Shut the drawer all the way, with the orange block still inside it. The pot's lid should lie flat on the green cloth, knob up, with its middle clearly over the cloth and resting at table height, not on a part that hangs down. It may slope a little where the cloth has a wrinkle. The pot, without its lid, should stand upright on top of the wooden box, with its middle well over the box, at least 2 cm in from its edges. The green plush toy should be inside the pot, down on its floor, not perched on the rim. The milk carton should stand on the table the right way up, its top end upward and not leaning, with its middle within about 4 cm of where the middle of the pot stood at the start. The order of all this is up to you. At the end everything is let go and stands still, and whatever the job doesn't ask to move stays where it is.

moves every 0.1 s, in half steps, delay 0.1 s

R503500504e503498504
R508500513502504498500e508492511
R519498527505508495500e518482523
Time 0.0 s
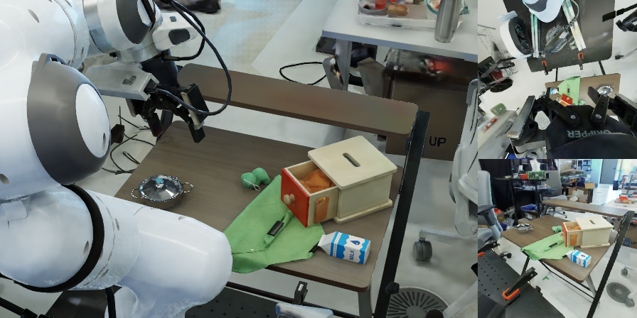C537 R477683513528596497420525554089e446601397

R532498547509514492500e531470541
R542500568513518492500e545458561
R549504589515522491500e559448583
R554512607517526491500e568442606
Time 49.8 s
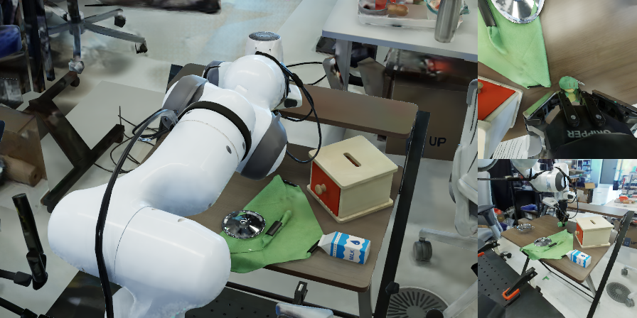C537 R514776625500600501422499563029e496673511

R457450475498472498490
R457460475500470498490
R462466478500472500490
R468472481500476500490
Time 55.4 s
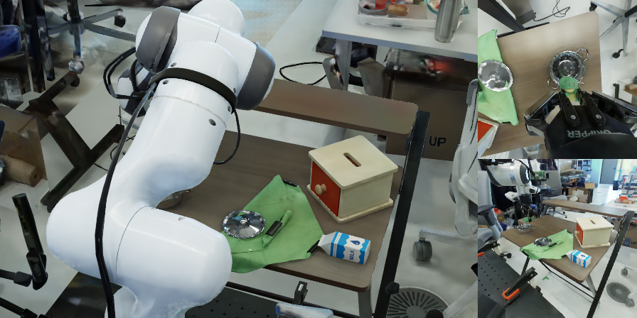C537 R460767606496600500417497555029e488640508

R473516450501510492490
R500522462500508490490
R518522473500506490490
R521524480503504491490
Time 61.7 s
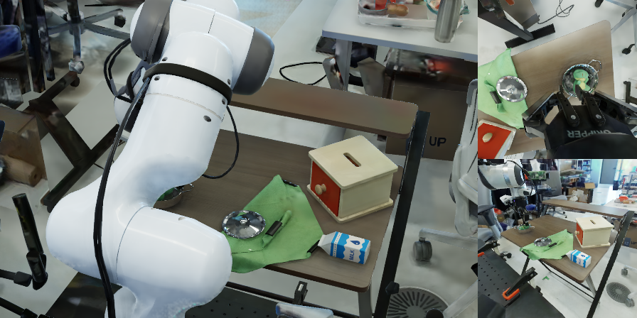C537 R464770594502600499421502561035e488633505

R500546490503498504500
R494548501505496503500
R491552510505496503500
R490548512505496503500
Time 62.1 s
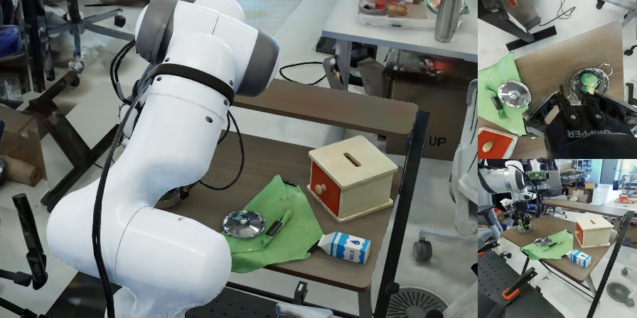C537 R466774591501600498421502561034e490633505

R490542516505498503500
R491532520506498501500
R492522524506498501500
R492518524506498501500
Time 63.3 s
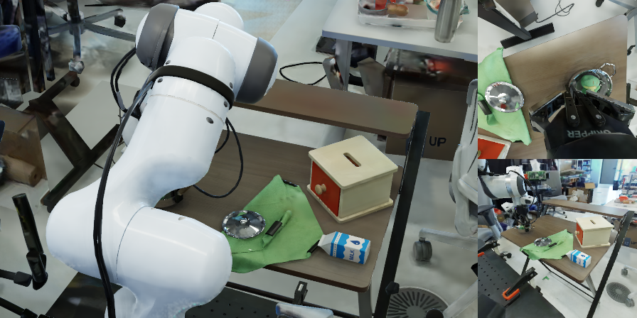C537 R465779593500600501420500560008e489637507

R501510494498500500493
R501510494
R501510494
R501510494
R501510494
R501494494
R501480494
R501450494
R501422494
R501424492
R502434486
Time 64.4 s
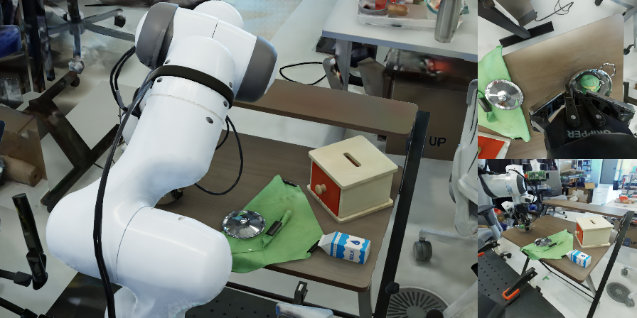C537 R465776595500600502420499560008e489636506

R502454475494500501493
R501468467492500501493
R500474465492502503493
R500474465492502503493
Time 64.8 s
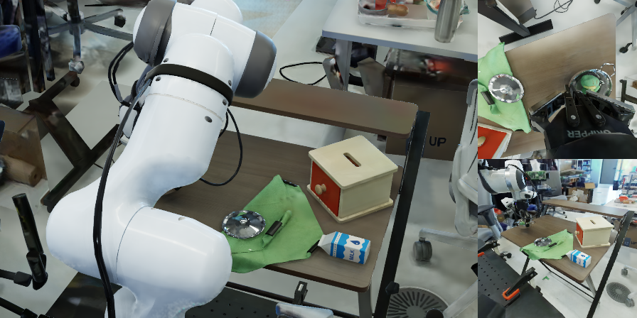C537 R465772596501600503420499559008e489634505

R501474471494500501493
R503478479
R502486488
R499494496
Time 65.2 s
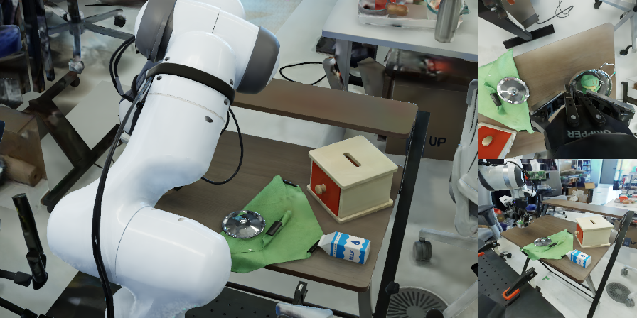C537 R465769593500600501420500560008e490631504

hold
R499506504
R499506506
R499506506
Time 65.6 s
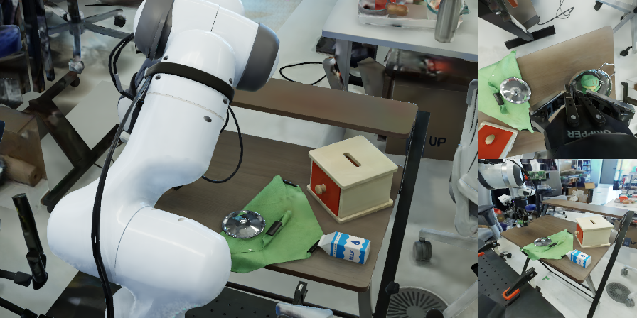C537 R465768591500600500420500560008e490630503

R499506506
R499506506
R499506506
R499506506
R499506506
R499506506
R499504508
R501502508
R501500508
R501500506
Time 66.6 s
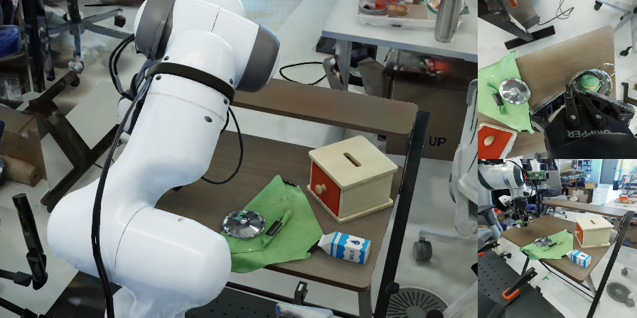C537 R465769592500600500420500560008e490630503

hold
hold
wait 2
R524488500
R549474500
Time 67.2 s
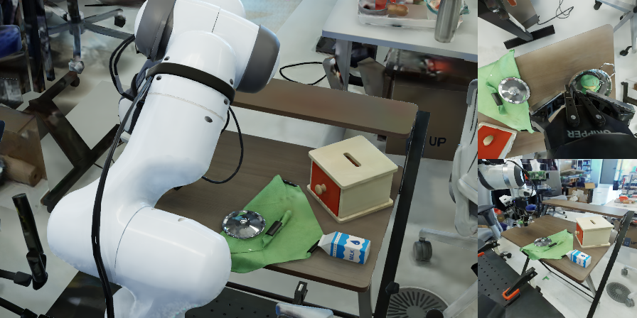C537 R465769592500600500420500560008e490631503

R573462500
R586452496
R589442489
R585438486
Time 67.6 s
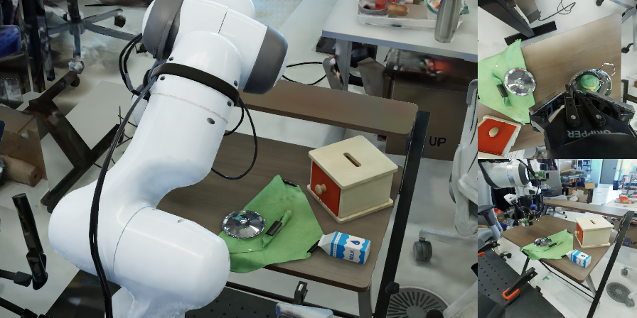C537 R475766595500600502420499559008e493630501

R578436483
R576438481
R576440479
R576442479
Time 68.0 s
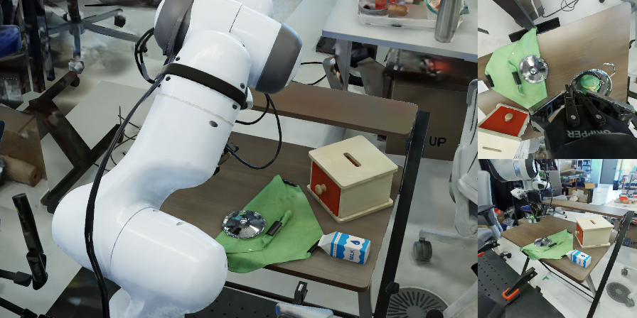C537 R488759595501600502420499559008e498626497

R578444481
R578446483
R579448485
R581450485
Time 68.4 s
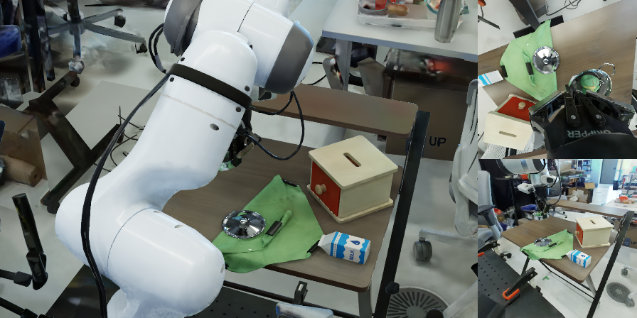C537 R500753595501600502420499559008e502624494

R581454485
R583458484
R583462486
R583464488
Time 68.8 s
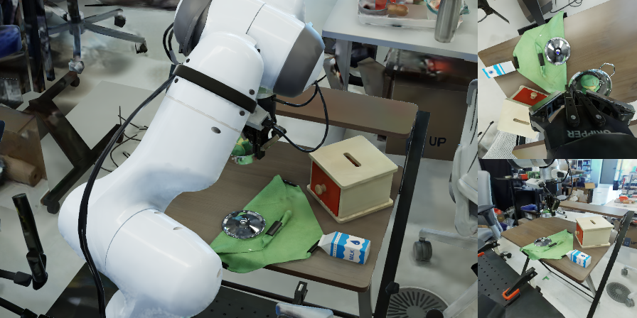C537 R514748595501600502420500559008e506623491

R583468488
R584474490
R584480492
R584488494
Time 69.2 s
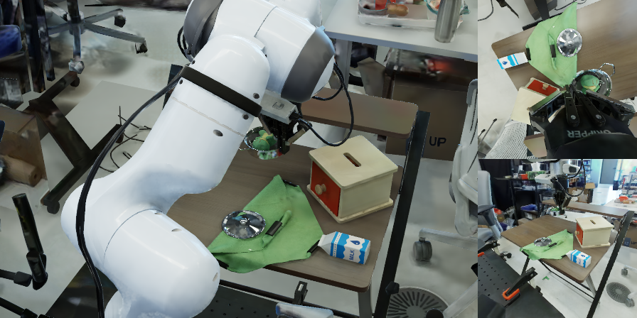C537 R527744594502600502419500559008e509623489

R587494498497502505493
R589500499497502505493
R591502501
R591504501
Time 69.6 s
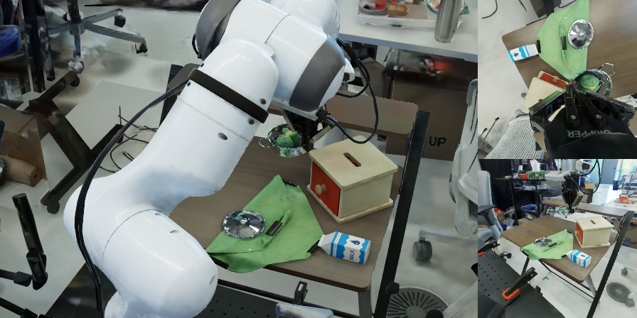C537 R541742594502600501419501559008e513626488

R591504501
R591502501
R592502503
R594502503
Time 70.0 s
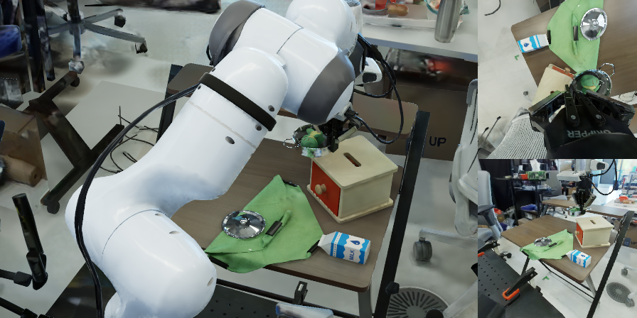C537 R554743593502600501419501559008e517631488

R594504503
R590506503
R567506503
R549520504
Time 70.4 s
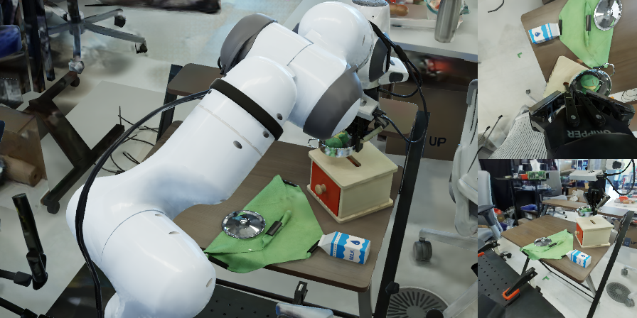C537 R568743594502600501419501559008e520637489

R537528504
R531534501
R526532500
R522522498
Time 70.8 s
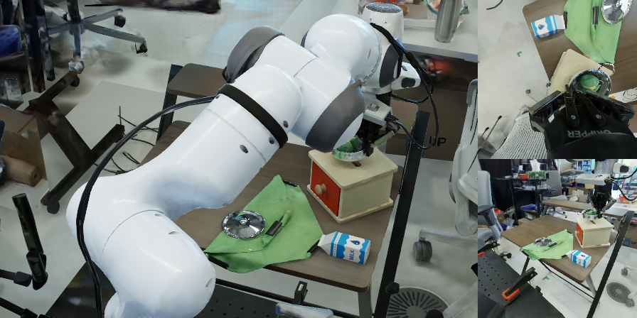C537 R573747594500600501419500559008e522643491

R516518499
R510514500
R508514499
R506514497
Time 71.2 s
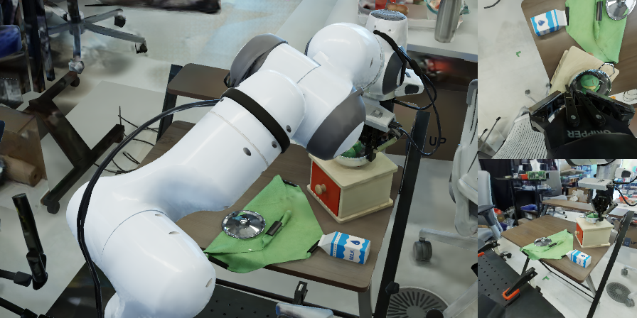C537 R574750594500600501420499559008e523646491

R508514497
R510516496
R510512496
R508512497
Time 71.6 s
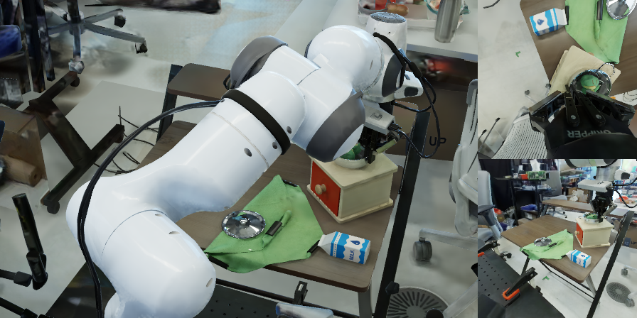C537 R574751595499600501419499559008e523647492

R507512495
R507512495
R507512495498502498523
R507512495498502498523
R507512495498502498522
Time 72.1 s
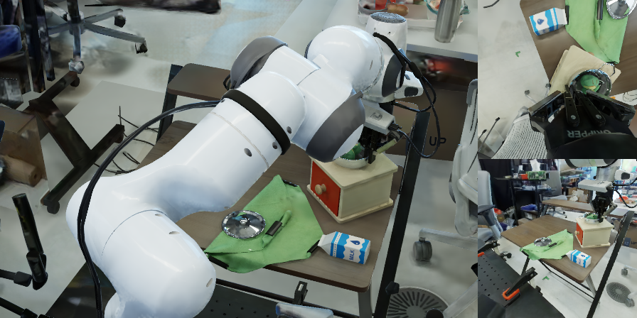C537 R574752594499600501419499559013e523648492

R506506499498502500512
R504496501
R500492502
R498492500
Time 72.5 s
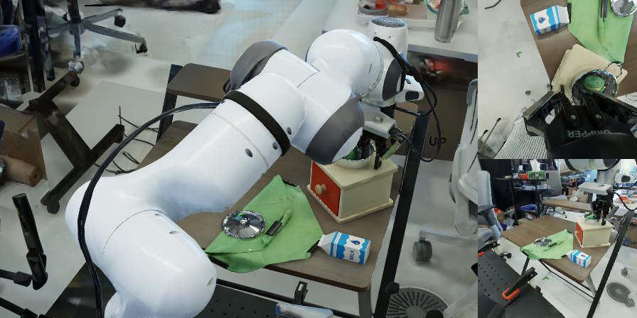C537 R575754594500600500420500560031e523649492

R498494498
R495496497
R495498497
R498500498
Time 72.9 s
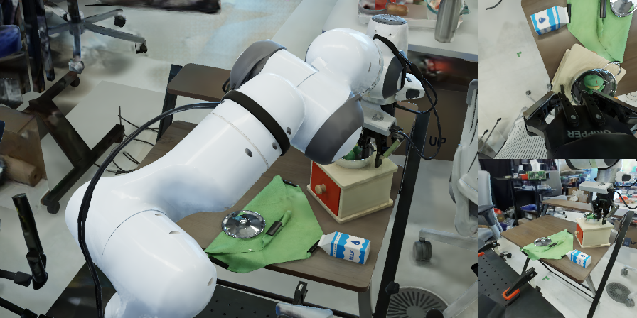C537 R575753594500600500420500560030e523649493

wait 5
R500470498
R500442498
R494422489502502498500
R486412478503504495500
R474438452506516489508
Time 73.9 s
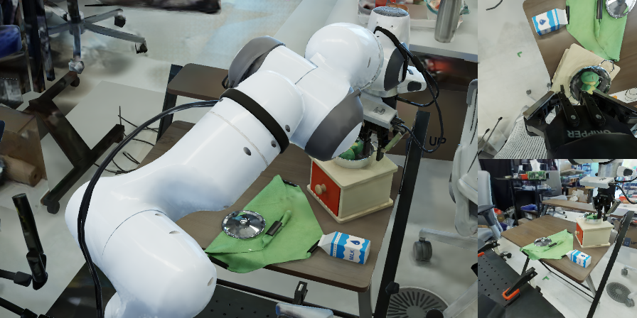C537 R576747595500600501420500560030e522646492

R461466425509528480508
R452492407512534476513
R449506387513536469506
R445510375513538467512
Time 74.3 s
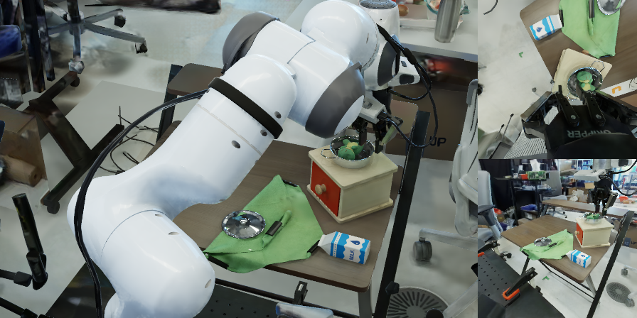C537 R573741591508600506429502570043e520633487

R442506372515540467506
R441506376515540467513
R440506386517540467509
R438514397517538469509
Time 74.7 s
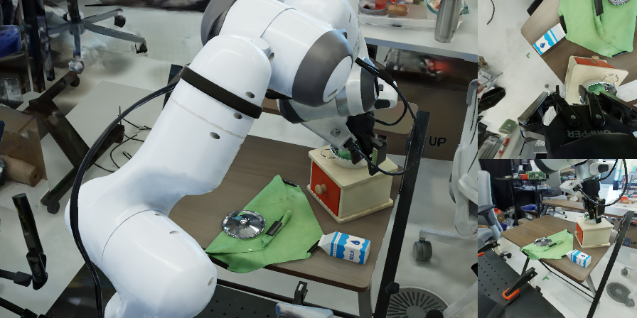C537 R569745577526596507446508584055e513620482

R436522405519538470500
R437536415522538472500
R438546421522536472500
R442552433520534476500
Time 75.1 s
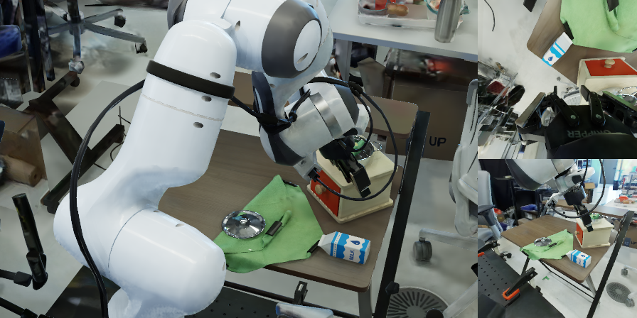C537 R564750565545589507466510594061e502614484

R448552446519530481500
R454550457516524485500
R468540469511516492500
R473538470507512493500
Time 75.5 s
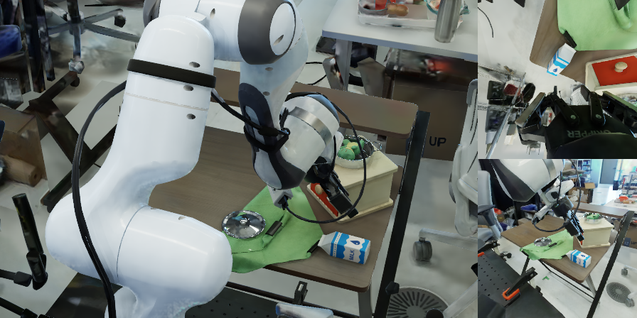C537 R560756558557582506483505598061e494614489

R477536471505510493500
R477534471505508493500
R473534474505508495500
R473532474503506495500
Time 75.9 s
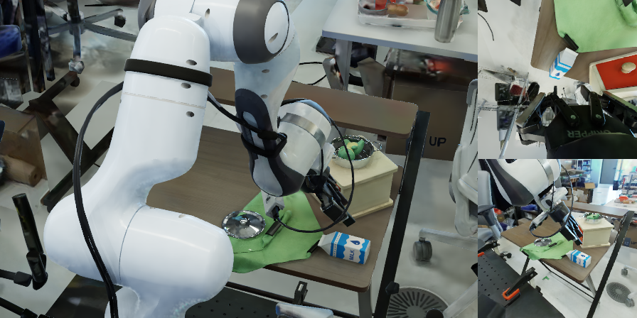C537 R559759556561579504490502600061e492616492

R473532474504506497500
R473532474502504498500
R476530476502504498500
R476524478
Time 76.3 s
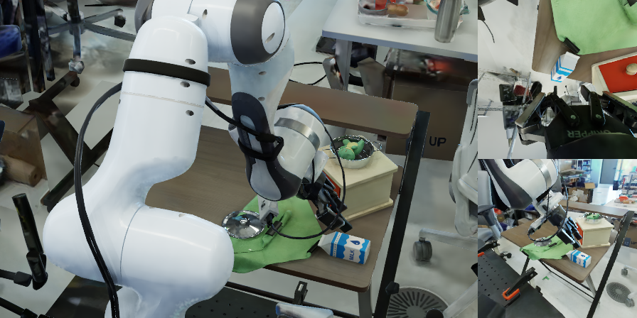C537 R558762555564577503495500600061e491618494

R479520481
R479516483
R481514485
R479514485
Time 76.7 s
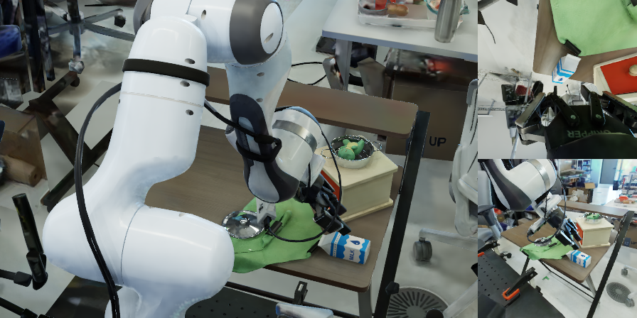C537 R558763554565576502497500600061e490618495

R479514485
R479514485
R484510490
R489506496
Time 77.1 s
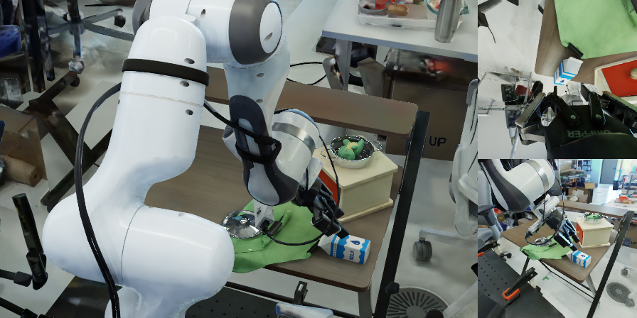C537 R556764552565576502496500600061e490618495

R494502499
hold
hold
hold
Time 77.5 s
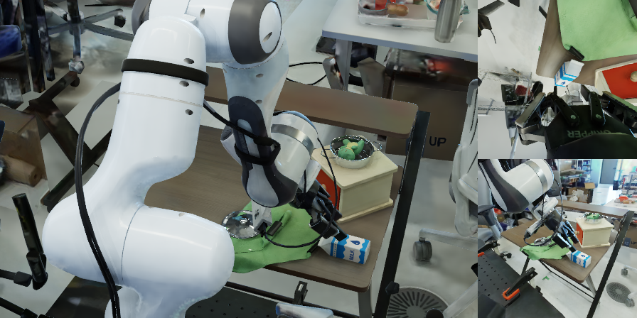C537 R555765552565576502496501600061e490618495

hold
hold
hold
hold
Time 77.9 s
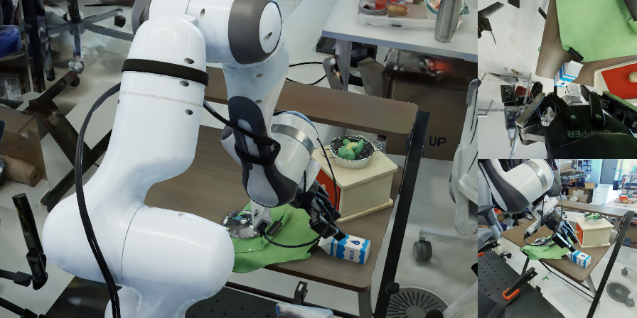C537 R555765552564577503495500600061e490618495

R504504501500514500500
R506510501500528500500
R507516503500540500505
R510522509498544498505
R510536511494538499505
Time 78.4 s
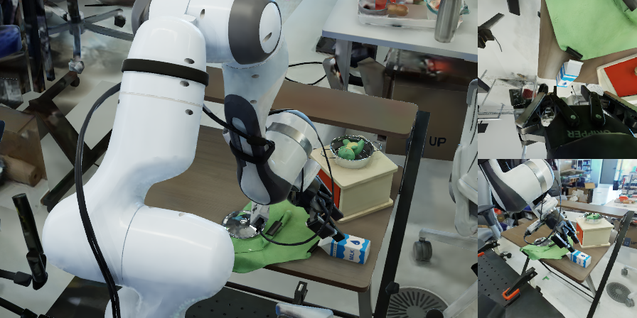C537 R555765551563577496509497600064e490619495

R513550508492530499500
R517564505492520499500
R520572501492512499500
R520568501492506499500
